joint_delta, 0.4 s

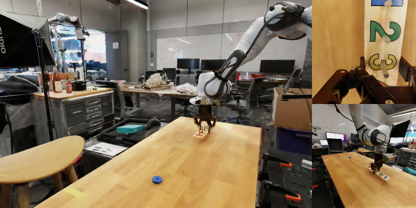R joints -45 37 20 -114 -23 147 -96, 543 -254 43, -2 -1 -100, -100 6 2, 55. Camera 238 803 435, 51 -84 -21, -85 -52 0

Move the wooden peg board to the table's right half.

R495552502537478515473460
